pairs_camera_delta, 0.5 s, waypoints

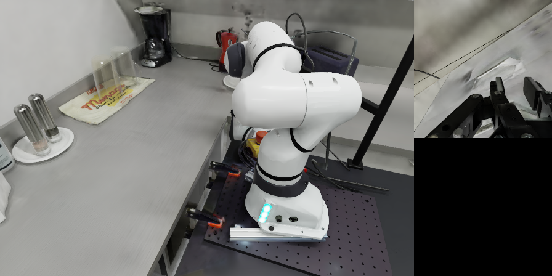R 310 161 1294, 16 76 63, -55 -46 70, 30. Camera 682, 0 -79 -62

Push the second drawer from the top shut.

position x=-122 y=-76 z=-59 rotation rx=-0.1 ry=+10.1 rz=+28.5 grip=-1
